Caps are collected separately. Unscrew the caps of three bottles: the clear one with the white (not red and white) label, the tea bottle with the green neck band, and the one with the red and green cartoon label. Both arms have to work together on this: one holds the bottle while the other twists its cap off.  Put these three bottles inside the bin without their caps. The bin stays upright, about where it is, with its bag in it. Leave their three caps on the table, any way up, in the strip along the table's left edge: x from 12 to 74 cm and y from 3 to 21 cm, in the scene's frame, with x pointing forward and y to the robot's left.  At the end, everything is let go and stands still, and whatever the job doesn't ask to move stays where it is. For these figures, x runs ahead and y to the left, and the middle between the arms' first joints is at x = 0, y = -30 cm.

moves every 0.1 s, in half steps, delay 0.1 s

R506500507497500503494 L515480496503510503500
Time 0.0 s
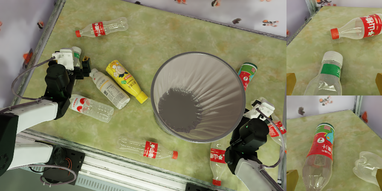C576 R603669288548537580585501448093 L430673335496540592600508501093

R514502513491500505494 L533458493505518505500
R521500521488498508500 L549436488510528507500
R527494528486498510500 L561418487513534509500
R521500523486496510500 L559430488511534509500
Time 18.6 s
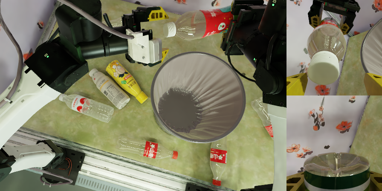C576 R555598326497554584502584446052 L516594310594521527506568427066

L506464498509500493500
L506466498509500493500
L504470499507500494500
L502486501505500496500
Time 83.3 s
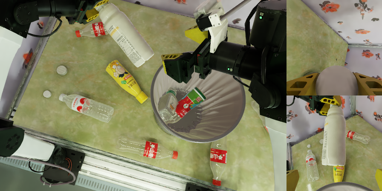C576 R518594304426547548562520576092 L477604341573551545555417505038

L534376480547514483490
L531382479545512483490
L533382476546512485490
L528384475546512485490
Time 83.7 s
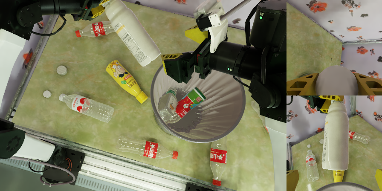C576 R518594304426547548562520576092 L482599340577546545553415496038

L523388477544510486490
L519390480544510486490
L517394481542508486490
L517396479542508486490
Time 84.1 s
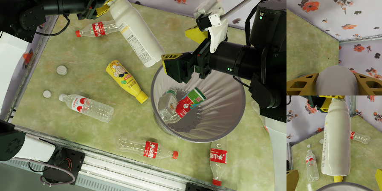C576 R518594304426547548562520576092 L485596338579542544551414491038

L515396479542508486490
L509402481538508487490
L506408484537506490490
L504414484535506490490
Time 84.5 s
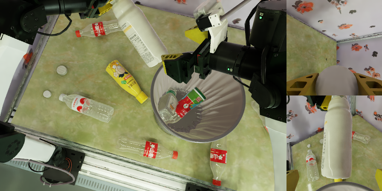C576 R518594304426547548562520576092 L487594338580540544550414487038

L502414485535504490490
L502414485534504488490
L502414485532504489490
L503420487530504489490
L502440491523504493490
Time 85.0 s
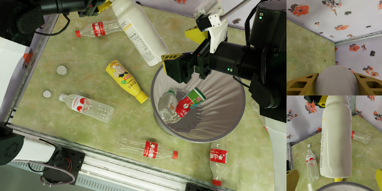C576 R518594304426547548562520576092 L487589336582535546548414481038

L504464499515502496490
L502486501506502498490
hold
L502504501
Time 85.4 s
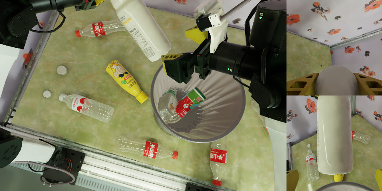C576 R518594304426547548562520576092 L487582336583529548545415472038

L501506502
L501508504
L501508504
L501508504
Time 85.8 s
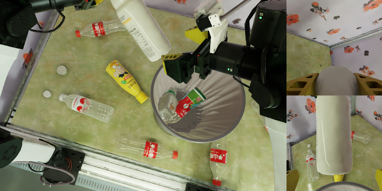C576 R518594304426547548562520576092 L487582335583528548545415472038

L501510504
L501512504
L501514504
L501512504
L501514504
L501512504
L501512504
L501512504
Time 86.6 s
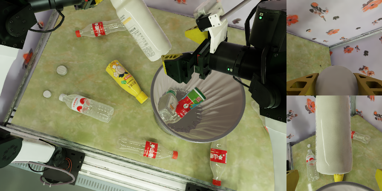C576 R518594304426547548562520576092 L487581335583528548545415471038

L501510502
L501506502
hold
hold
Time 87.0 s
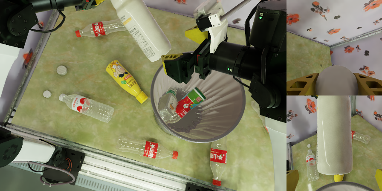C576 R518594304426547548562520576092 L487582336583529548545415472038

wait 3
R480506512
R461514524499500498500
R441522535
R426526546501498498500
R430514547506500498500
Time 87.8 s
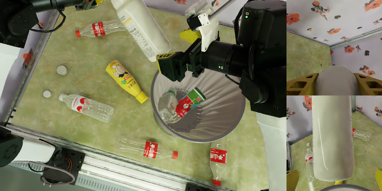C576 R514599306427551546563522575092 L487583336583529548545415473038

R440500544511500501500
R454488536513502503500
R461484530514502504500
R471480521514500504500
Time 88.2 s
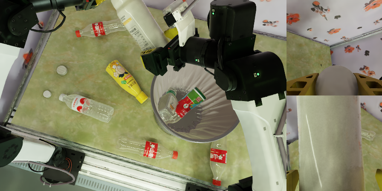C576 R507605311428553545563522574092 L487583336583529548545415473038

R476476517514500504500
R479478514512498505500
R480480512509498504500
R480482510509498504500
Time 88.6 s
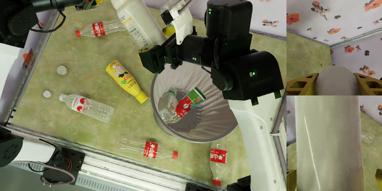C576 R506604312428552547564521574092 L487583336583529548545415473038

R480482510509498504500
R483482507509498504460
R489484505507500502460
R497490503504500501467
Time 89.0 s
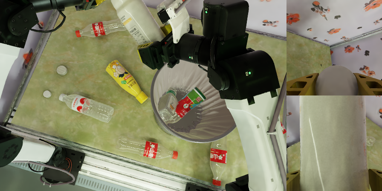C576 R504603313428551547563520575066 L487583336583529548545415473038

R499490502504500501481
R499492502504500501482
R499492502504500501482
R499492502504500501482
R499492502 L501502498500502500531
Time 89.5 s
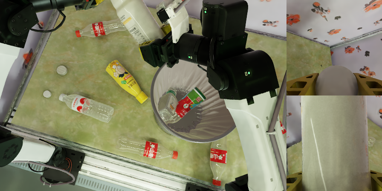C576 R504603313428550547563520575058 L487582336583529548546415473038

R499492502 L499502498500502500531
R501494502 L499502498500500500523
R501504498
R502510493
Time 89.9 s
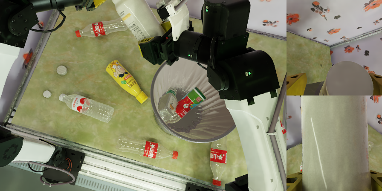C576 R503601314427548549563518576058 L487583336583529547545415473068

R502510493
R502510493 L475488486
R504510493 L451478472502500499500
R534512488505492488490 L448472440503514495500
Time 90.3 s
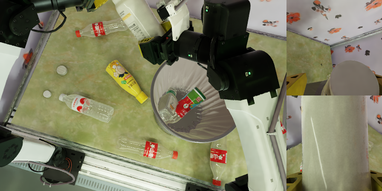C576 R503601314427548549563518575058 L487584336583530547545415473068

R562512485515486479490 L448466411504524493500
R558510484515486481490 L465468419507524494500
R573506473519482480490 L493476415511532495500
R577498455525476476490 L509490414512536497500
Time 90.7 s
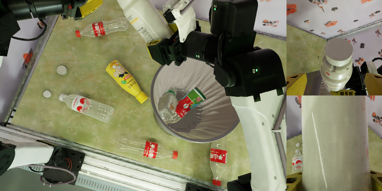C576 R510604316430552550562509578058 L481581327588527540540413471068

R559486452522478483490 L506498434510528497500
R564480449526476482490 L517496427514532498500
R567486444528470480490 L525494418516536499500
R552494448520474484490 L522488429516530499500
